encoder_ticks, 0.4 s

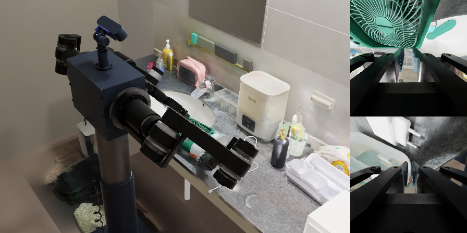R joints -45 22 -101 139 25 47, 382 -136 39, 22 76 -62, -87 -13 -47, 7. L joints 16 77 -98 148 -88 -95, 462 86 144, 67 4 -74, -13 99 -6, 17. Camera -590 -1270 1310, 49 67 -56, 81 -59 0
1536,2300,904,3626,2332,2581,7,2225,2926,933,3727,1042,964,17

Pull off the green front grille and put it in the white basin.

1535,2300,904,3621,2333,2581,0,2293,2933,983,3793,1088,979,20
